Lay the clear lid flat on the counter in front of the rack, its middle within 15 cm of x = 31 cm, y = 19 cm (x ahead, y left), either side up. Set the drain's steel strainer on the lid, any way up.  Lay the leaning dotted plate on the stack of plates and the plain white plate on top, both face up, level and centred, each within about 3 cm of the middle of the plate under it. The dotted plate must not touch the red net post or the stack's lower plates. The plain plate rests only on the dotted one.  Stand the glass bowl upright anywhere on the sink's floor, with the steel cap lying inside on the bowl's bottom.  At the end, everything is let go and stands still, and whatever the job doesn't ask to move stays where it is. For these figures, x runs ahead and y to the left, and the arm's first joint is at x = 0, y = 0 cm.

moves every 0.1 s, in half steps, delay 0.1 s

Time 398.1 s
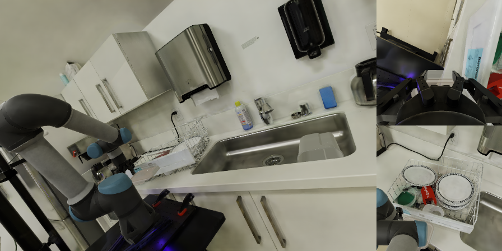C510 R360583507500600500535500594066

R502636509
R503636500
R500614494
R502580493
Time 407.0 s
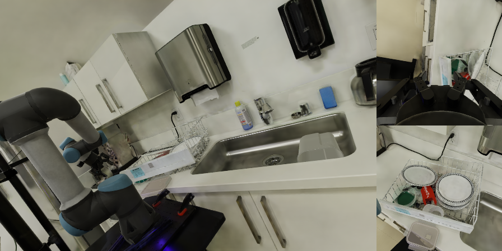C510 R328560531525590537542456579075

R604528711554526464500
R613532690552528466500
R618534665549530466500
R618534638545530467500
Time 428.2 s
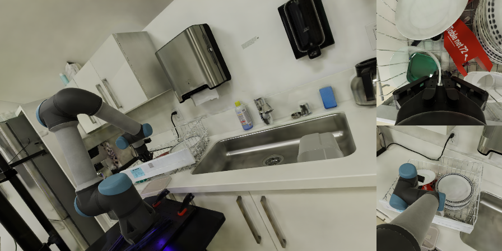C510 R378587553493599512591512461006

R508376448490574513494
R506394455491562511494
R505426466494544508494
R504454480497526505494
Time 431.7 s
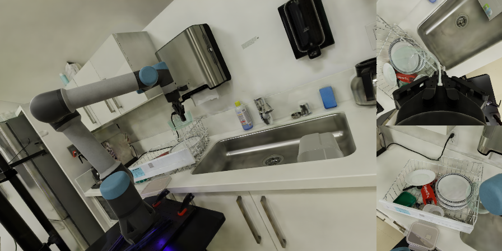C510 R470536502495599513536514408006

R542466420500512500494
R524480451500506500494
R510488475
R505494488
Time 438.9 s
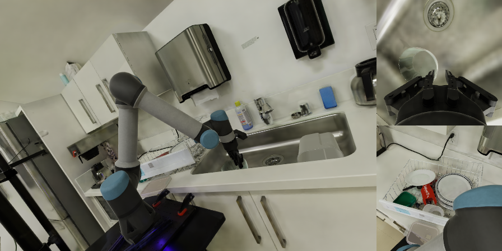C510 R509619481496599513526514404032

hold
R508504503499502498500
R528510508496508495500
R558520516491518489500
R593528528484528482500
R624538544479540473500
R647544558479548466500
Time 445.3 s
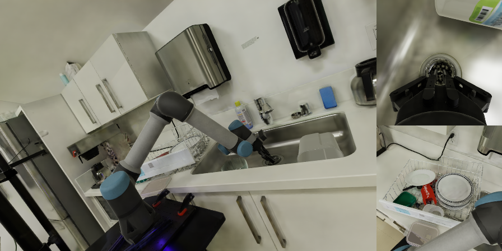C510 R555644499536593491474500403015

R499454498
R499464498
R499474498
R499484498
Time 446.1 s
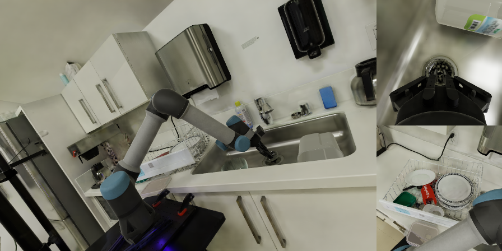C510 R555637499536593491474500403015

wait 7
R500494500
R497466505
R491422511
R482366516
R464310520
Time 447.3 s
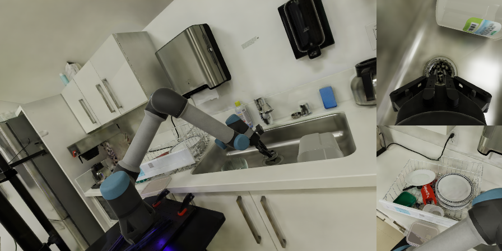C510 R555635499536593491474500403015

R443260523
R447300519
R426274516
R401252511
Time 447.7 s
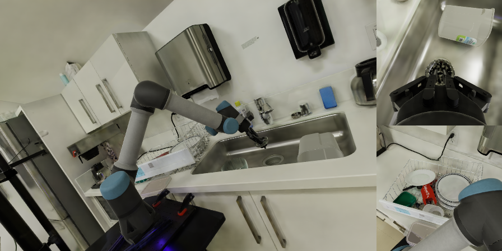C510 R551613502536593491474500403015

R414300508
R385274501
R356258492
R377306492
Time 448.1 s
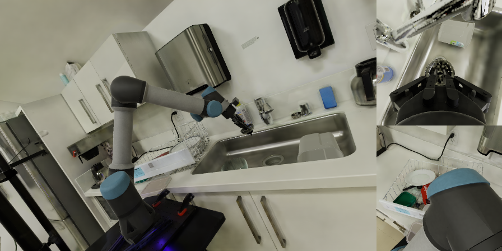C510 R542587503536593491474500403015

R348292483
R323290472
R353336476
R330332467
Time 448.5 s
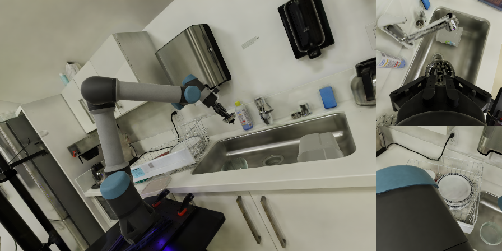C510 R523558501536593491474500403015

R316340457
R300346450
R340384458
R342398457
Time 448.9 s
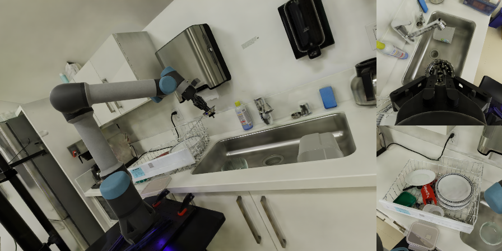C510 R502539496536593491474500403015

R356418458
R368432460
R395448466
R428466477
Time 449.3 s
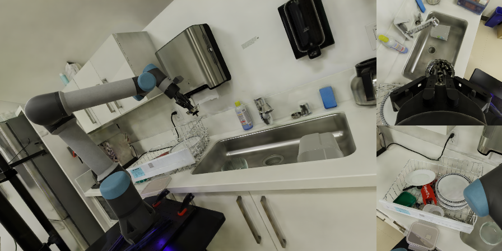C510 R485528491536593491474500403015

R454482487
R475492492
R486496496
R492500499
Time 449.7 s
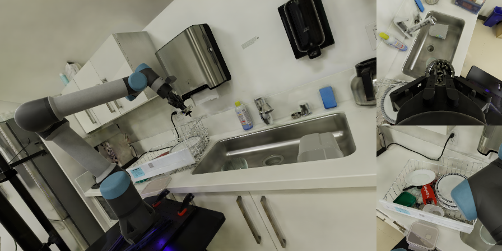C510 R479525489536593491474500403015

R494500500
R496500501
hold
hold
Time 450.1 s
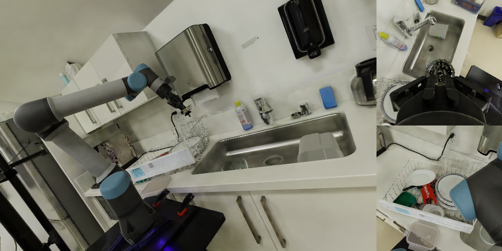C510 R478524489536593491474500403015

hold
R495504507
R481510524500496500490
R458520549501492502490
R427532581503486503490
R391546609503480503490
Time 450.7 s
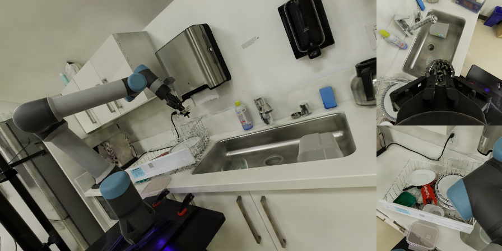C510 R476525490536593491475500403015

R353560633504474505490
R313572647504470507490
R345560617502476506490
R315566616502472506490
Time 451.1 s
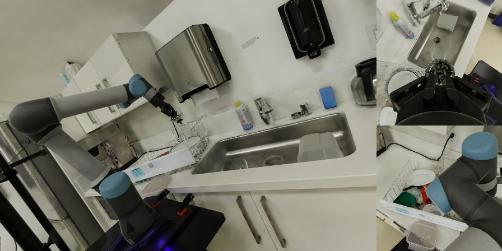C510 R463531504535594495483501401015

R286574610501470507490
R325560584501474504490
R287570580500470506490
R257576566500468506490
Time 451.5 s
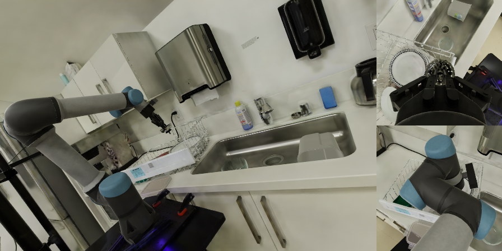C510 R437539519532595501496502400015

R301562547500474506490
R269570535500470506490
R248576513500466506490
R297562506498472504490
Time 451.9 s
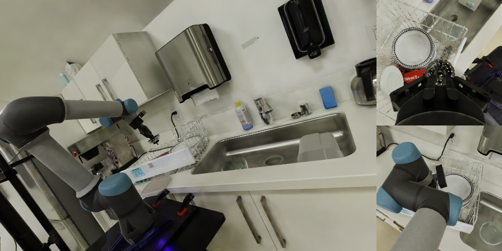C510 R410547526530595504509502400015

R274568485498470504490
R267572462497468503490
R252576438497466503490
R306562445498472501490
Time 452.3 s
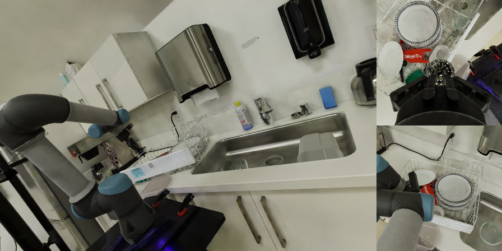C510 R383555525527596507521501402015

R311560430498472501490
R326558420498474501490
R335556412498474501490
R351552409497476500490
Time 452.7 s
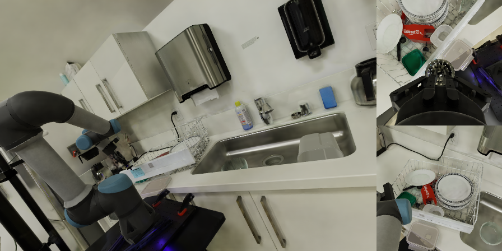C510 R359563517526596510533501406015

R379544417497480500490
R413534435499484498490
R445522457500490500490
R469514476
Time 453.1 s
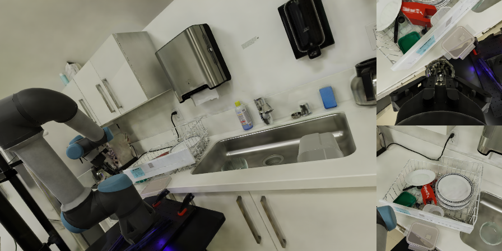C510 R344568508525596511541500409015

R484508487
R493504495
R496502498
hold
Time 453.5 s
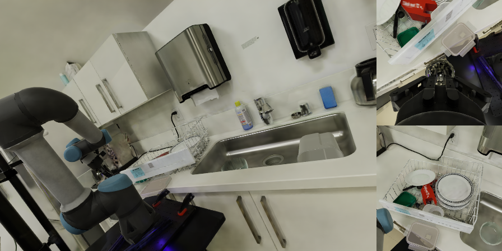C510 R340569504525596512543500410015

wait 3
R510506505
R533518514
R568536524498500501490
R611554531
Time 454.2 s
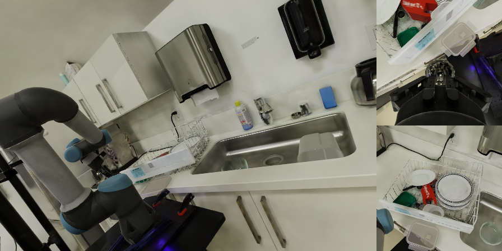C510 R341570505524596512543500410015

R651572532
R682584525
R702592511
R708590493
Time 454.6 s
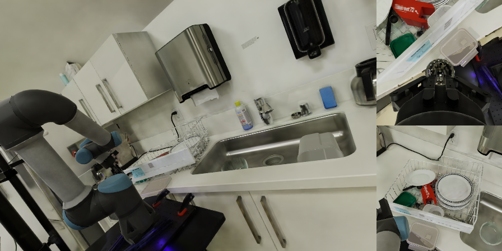C510 R357578509524596512543500410015

R700586476
R682574463
R651560458
R611544463500500497490
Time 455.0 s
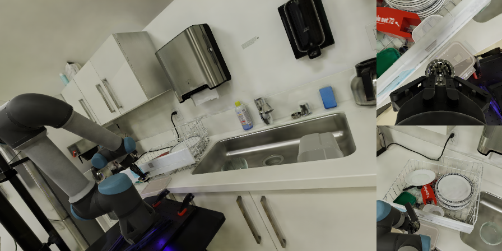C510 R378588508524596511543500410015

R572526473
R541514483
R521508490
R512504495
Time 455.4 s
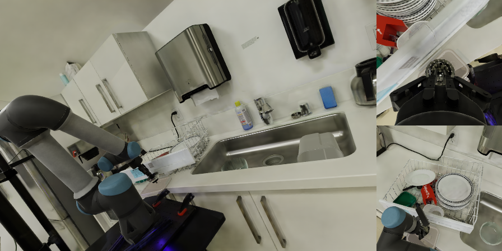C510 R391593504525596512543500410015

R506502498
hold
hold
hold
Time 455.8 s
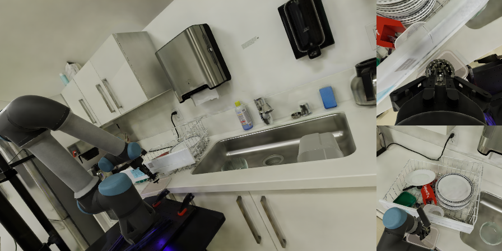C510 R392593503525596512543500410015

hold
R498498501500500500514
R498498501500500500514
R498498501500500500514
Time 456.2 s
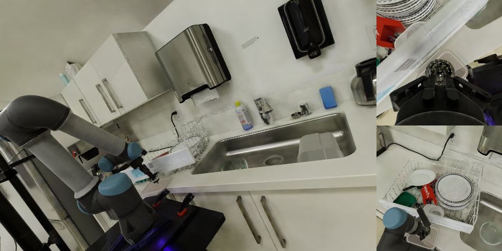C510 R392593503525596512543500410015

R498498501500500500514
R498498501501500502510
hold
hold
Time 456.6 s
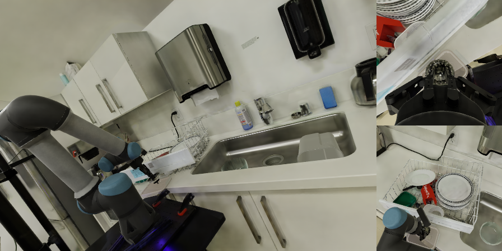C510 R392593503525596511543500410029

hold
hold
hold
hold
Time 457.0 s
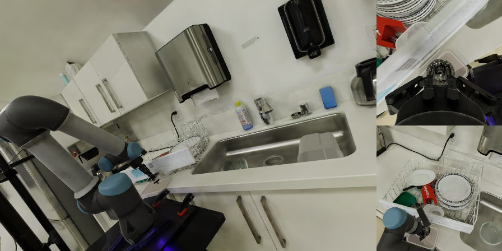C510 R392593503524596512543500410029

hold
R499490498
R496478495
R495474497
R495466497
R493460498
R494468500
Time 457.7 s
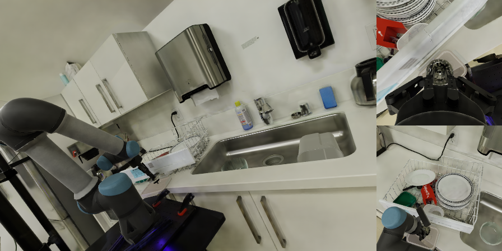C510 R392591503524596512543500410029

R494476500
R496484501
R498492501
R498494501
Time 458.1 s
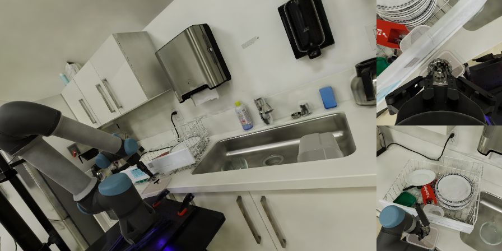C510 R391587502524596512543500410029

R500496503
hold
hold
hold
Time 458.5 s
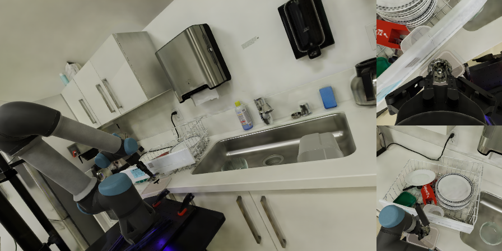C510 R391587503524596512543500410029

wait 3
R494492508496490495500
R478466529490462485500
R452428557481424472500
R418388583472388458500
R389360598467364449500
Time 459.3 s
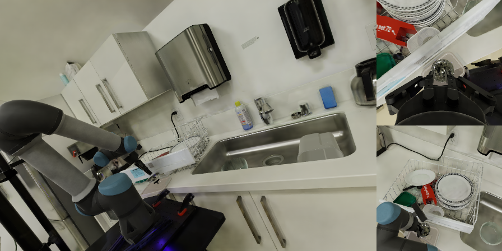C510 R389583506528595512555495417029

R372350594466362448500
R383370576472384455500
R412408551480418467500
R444444530489450481500
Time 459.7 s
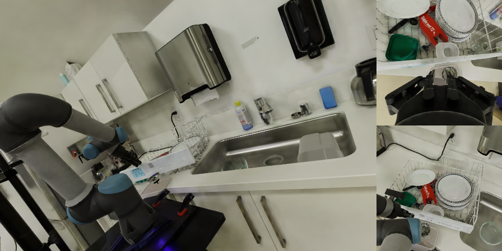C510 R377568516538591517584474453029

R470470515494474490500
R485486507498488494500
R494494502497494497500
hold
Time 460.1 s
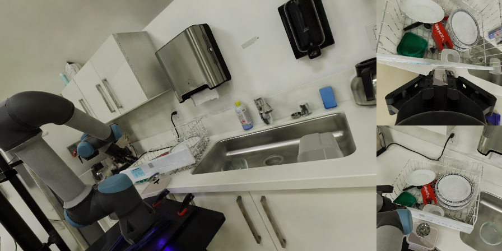C510 R371561520541589521590465473029

hold
hold
hold
hold
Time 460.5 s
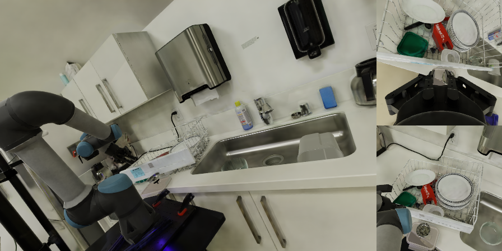C510 R370561520542588521590464474029

R500502503
R501502510500496500500
R498504523499488498500
R498506538497480497500
R497508555495470494500
R497510571492460491500
R498512584491452489500
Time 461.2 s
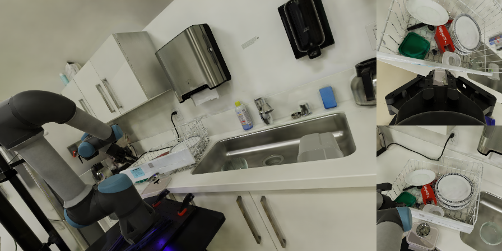C510 R370562524541588523591462482029

R498516596488446486500
R499520606487440485500
R498526615486434480500
R501530621485430479500
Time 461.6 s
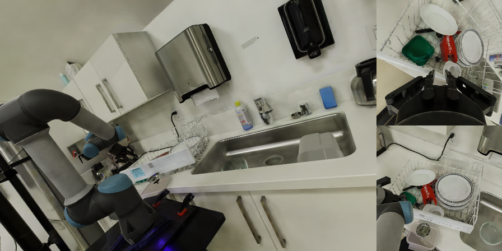C510 R369564534540587528590457504029

R500534623485428476500
R502538625486426475500
R503542624485426473500
R505546622487426472500
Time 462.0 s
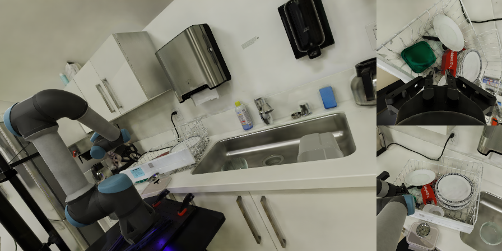C510 R369568549539585534580450533029

R505550617485428470500
R507550610487432469500
R508552601487436469500
R508550593488440471500
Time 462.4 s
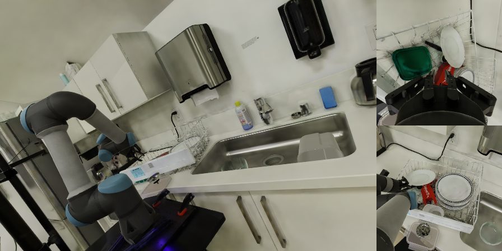C510 R369573563538583541560444558029

R508548583489446472500
R507544573491452474500
R507538560492458478500
R506532547494468481500
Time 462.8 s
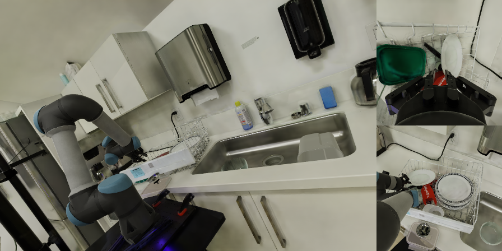C510 R370579573538581546537442572029

R506522534497476487500
R505514522498486491500
R505508515499492496500
R504504507
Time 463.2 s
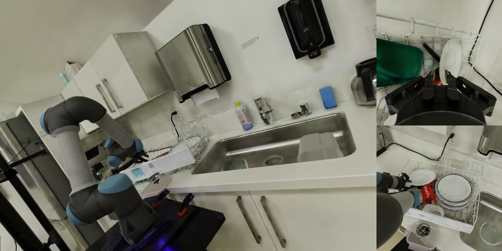C510 R370582577538579548526441577029

R504502505
R503502503
hold
hold
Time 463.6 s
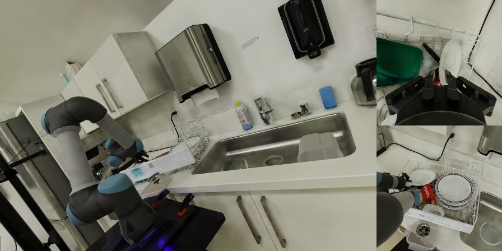C510 R370582578537579549524441577029

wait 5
R509518513
R528554536501500502500
R537572547
R534566542
R525548529
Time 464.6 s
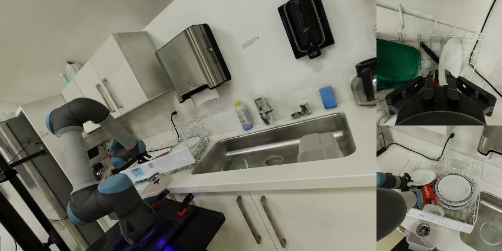C510 R373587581537579549524441577029

R514528517
R507514508
R503506503
hold
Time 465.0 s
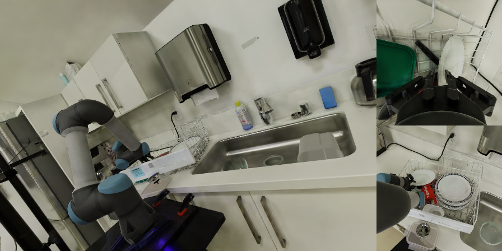C510 R375591584537579549524441577029

hold
hold
R500500500501500502470
R500498500501500502470
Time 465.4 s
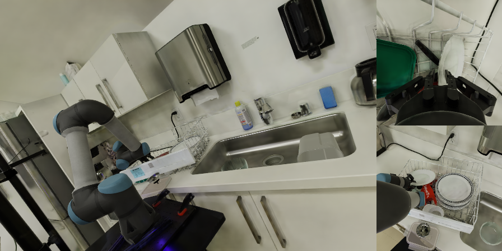C510 R375592584537579549524441577029

R500498500500500500470
hold
R499500498500500500483
R500502497500500500488
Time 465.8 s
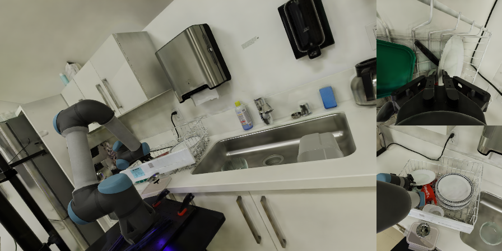C510 R375591585537579550524440576011

R500502497500500500490
R500502497500500500490
R500502497500500500490
R503456503512508495490
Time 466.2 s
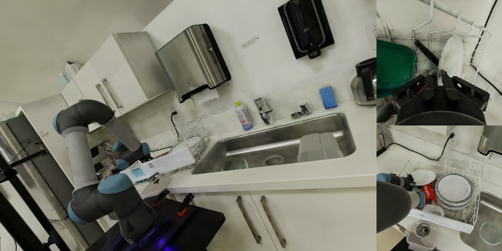C510 R375591585537579550524440576009

R504356507543528489490
R506254500575546486490
R503270500569542488491
R501270489570542493491
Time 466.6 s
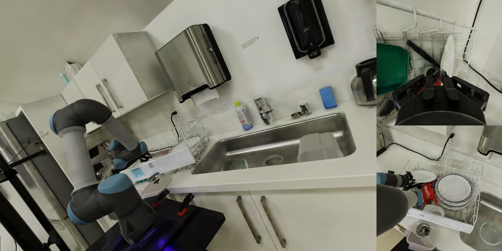C510 R376583585542573554527433569008

R500338487550528497492
R499392490533518498492
R498434494520510499492
R497462497511506498492
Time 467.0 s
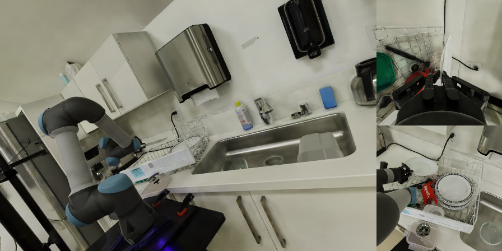C510 R377559584554556563534417544008

R497476500507502499492
R496482501
R497486503
R497490503
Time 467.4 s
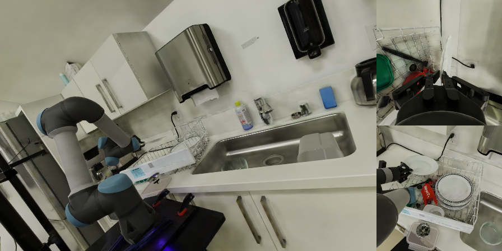C510 R376556583555554564534416541008

R500494503
hold
hold
hold
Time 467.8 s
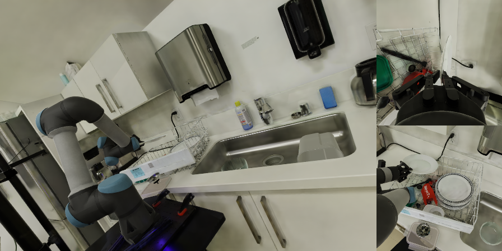C510 R376555584555553565534415540008

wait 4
R509508498498504501492
R529520497497514503492
R557540493497530505492
R590560486495546507492
R622580477495564507492
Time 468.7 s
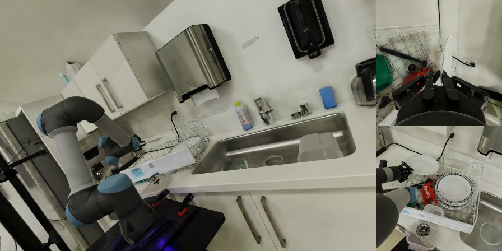C510 R379556583557554562537416539008

R647592466495576504492
R665596456497586500492
R671594448499588493492
R669588442501588489492
